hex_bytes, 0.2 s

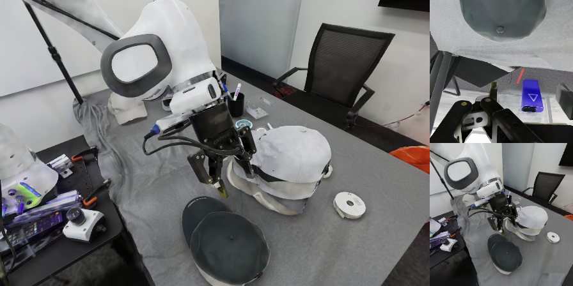R 26 349 260, 33 83 -45, 76 5 64, 70. Camera 617, -4 67 74, 100 6 0

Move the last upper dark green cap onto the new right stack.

8DD768A2184881C83437B
